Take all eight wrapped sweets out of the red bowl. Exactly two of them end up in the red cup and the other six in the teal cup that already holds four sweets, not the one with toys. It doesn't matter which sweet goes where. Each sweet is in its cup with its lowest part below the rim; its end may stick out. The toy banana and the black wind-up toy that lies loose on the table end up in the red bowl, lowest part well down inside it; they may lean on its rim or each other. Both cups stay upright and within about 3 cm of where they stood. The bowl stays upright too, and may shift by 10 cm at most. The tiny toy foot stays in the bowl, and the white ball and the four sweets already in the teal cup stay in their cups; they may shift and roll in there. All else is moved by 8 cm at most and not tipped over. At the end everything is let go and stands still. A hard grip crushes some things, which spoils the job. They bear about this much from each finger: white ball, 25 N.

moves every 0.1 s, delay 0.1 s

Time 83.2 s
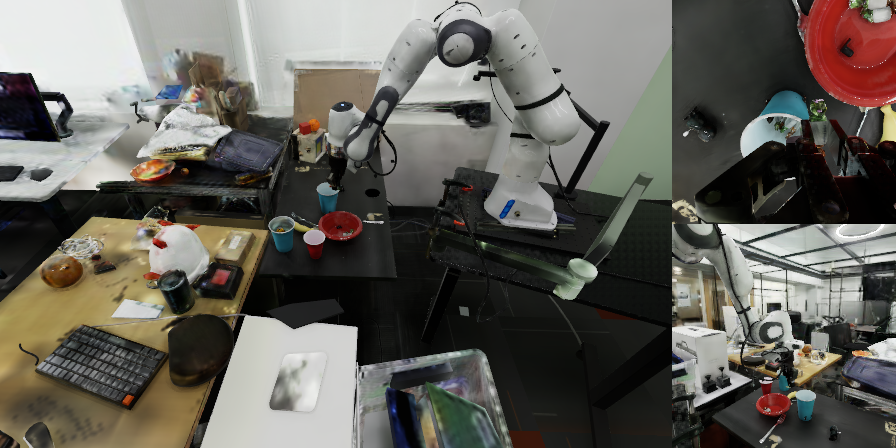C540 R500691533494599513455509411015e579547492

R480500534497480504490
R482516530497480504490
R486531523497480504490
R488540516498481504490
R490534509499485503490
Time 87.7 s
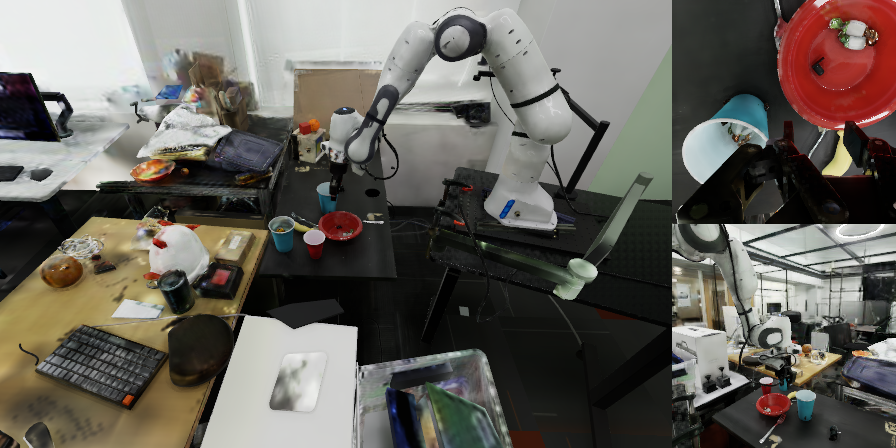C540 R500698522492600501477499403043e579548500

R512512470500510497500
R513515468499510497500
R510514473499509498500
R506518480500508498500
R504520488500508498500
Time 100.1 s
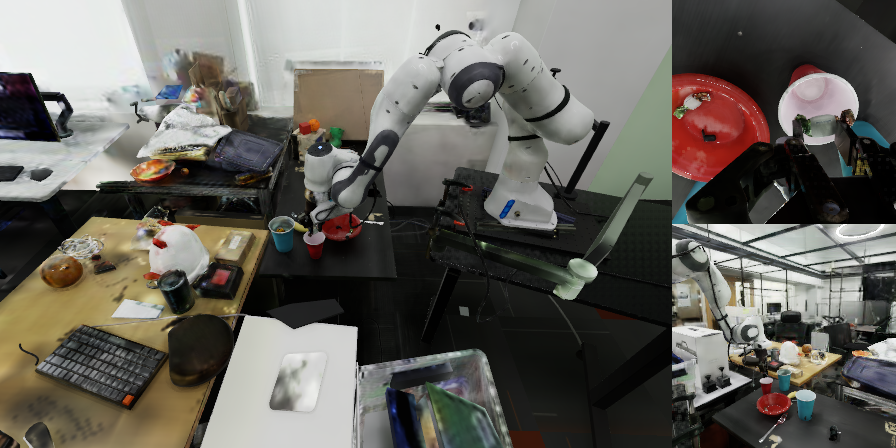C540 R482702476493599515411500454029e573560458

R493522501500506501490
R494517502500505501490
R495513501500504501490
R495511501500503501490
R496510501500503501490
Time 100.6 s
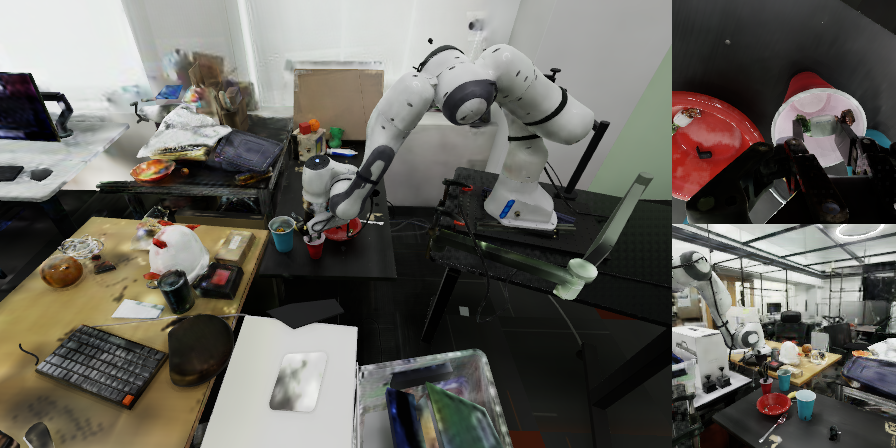C540 R481709476493598516409501458029e570567456

R496510501499503501490
R496509500499503502490
R496507500499503502490
R496504500499503502490
R496502500
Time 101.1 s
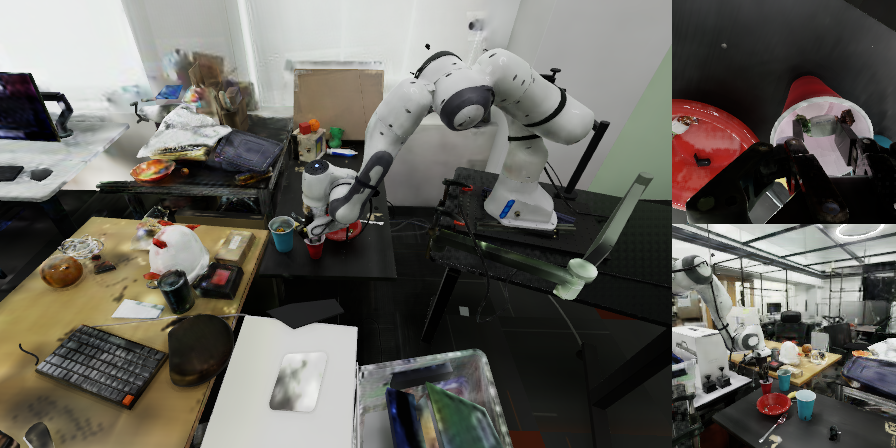C540 R481713476494598517409501459029e569569456

R496501500
R496500500
R496500501
R496499501
R497500501
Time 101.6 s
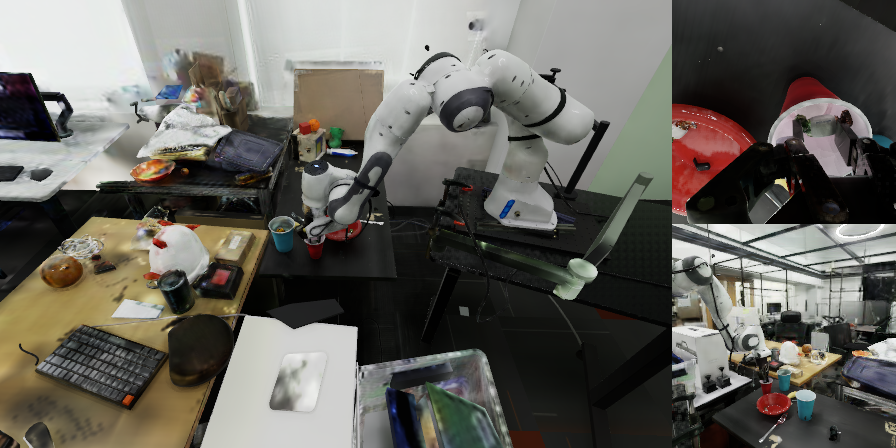C540 R480713476494599516408500461029e569570456

hold
hold
hold
hold
hold
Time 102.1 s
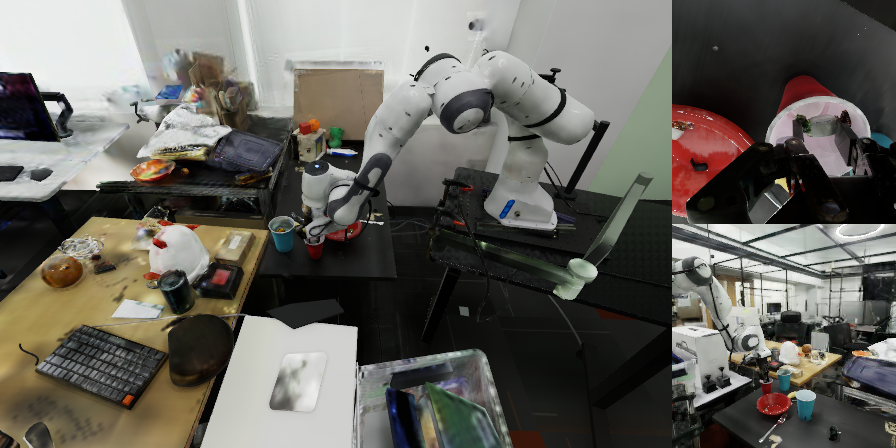C540 R480713476493598516408499462029e569571455

hold
hold
hold
hold
R501499500500500500514
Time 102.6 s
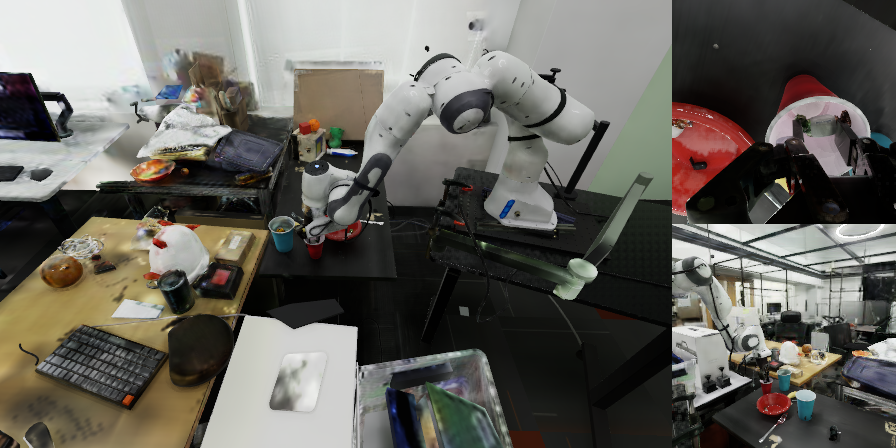C540 R480713477492598516408499461029e569571455

R501499500500500500506
R501499500500500500506
hold
R504479502500502499500
R507459505500505498500
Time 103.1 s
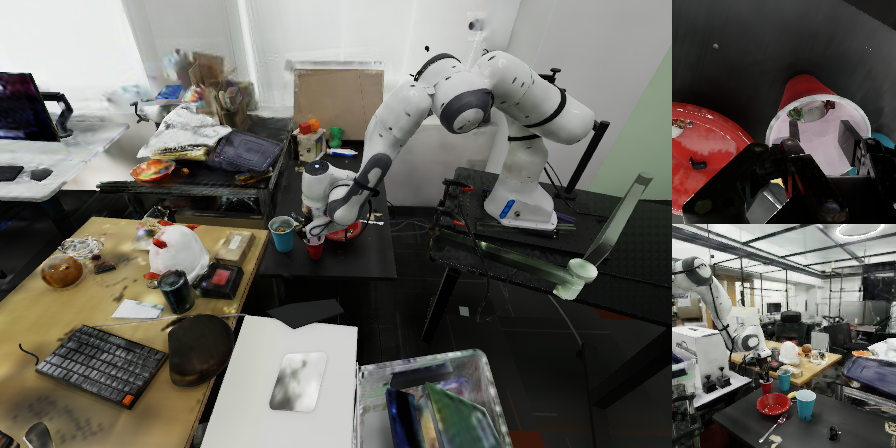C540 R480713477492598516408499461034e570570455

R518454513499511495489
R533456518497517492489
R536467516497517492492
R542478520496519491500
R546486522496521491500
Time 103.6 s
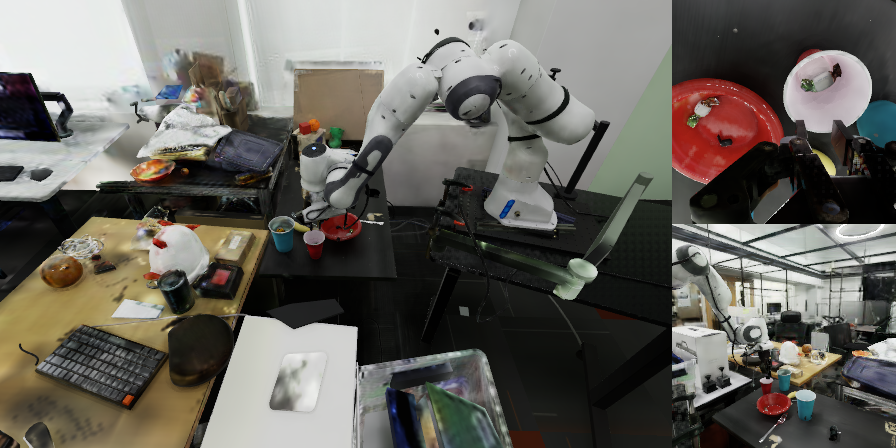C540 R482701483497599516404502471023e572562456

R542491518496519492500
R543493521496520492500
R544494522495522492500
R539494518496519493500
R540496520495520493500
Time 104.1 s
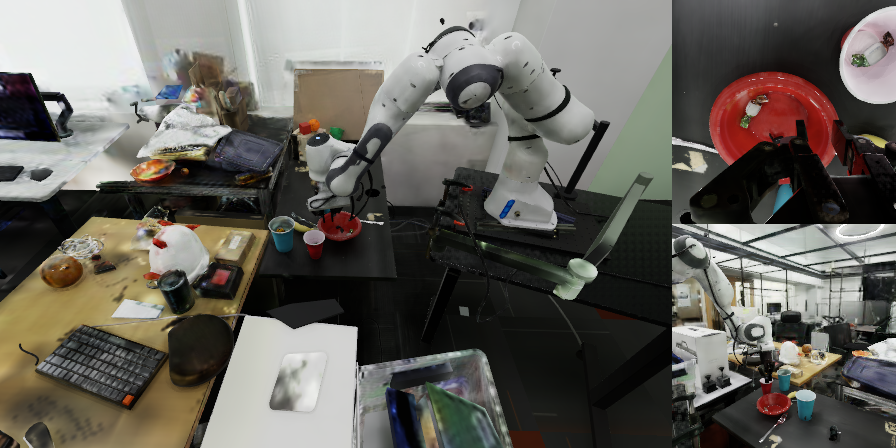C540 R495701492508599512401509492023e573557460

R542498520494522492500
R537498516495519493500
R535503516494519493500
R533507514494519494500
R531509511494519494500
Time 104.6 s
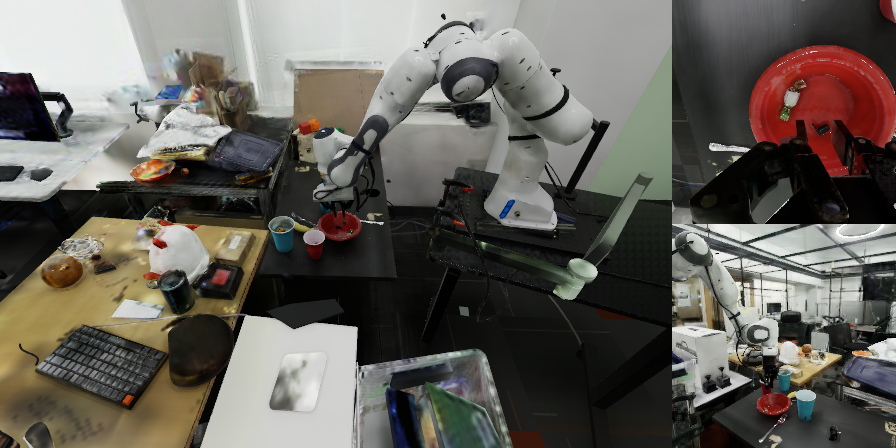C540 R505703502516599505402515512023e573556465

R524507505495515495500
R517510500496513495500
R513512496496512496500
R510514495496511496500
R509515496496510496500
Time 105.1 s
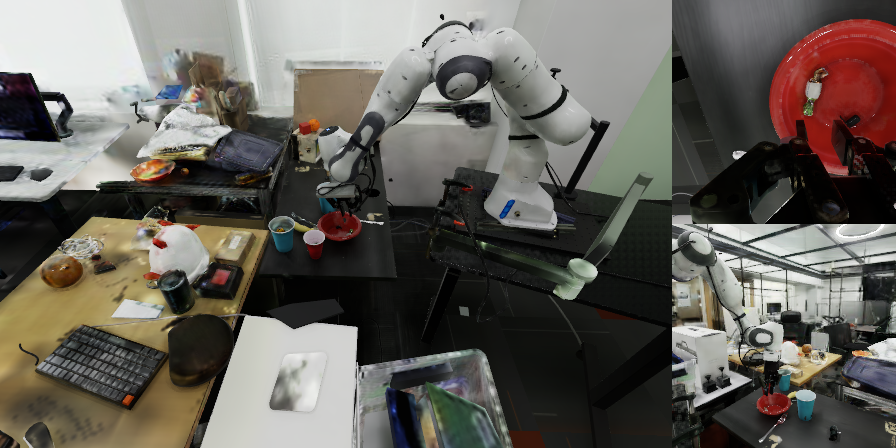C540 R512706506520598498405519525023e572557470

R506514498497509496500
R504512498497509496500
R503511497497508496500
R502511497497508496500
R502510497497508497500
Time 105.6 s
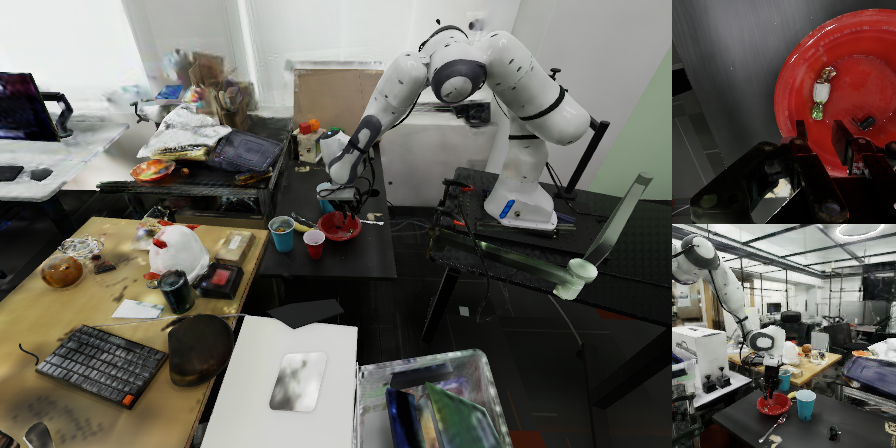C540 R514711507521598495407522531023e570559472

R501507496498507497500
R501504496498505497500
R500502495498504497500
R500501494498504498500
R501501495498504498500
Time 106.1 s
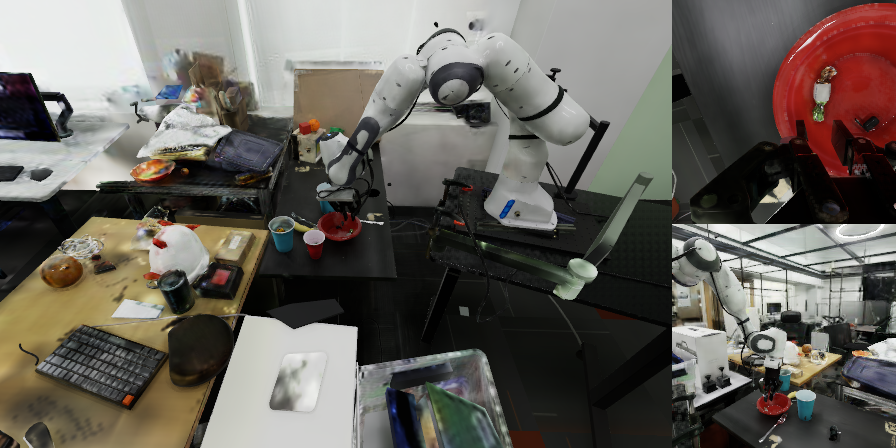C540 R514712507522597493409523534023e569561473

R501501496498503498500
R501501498
hold
hold
hold
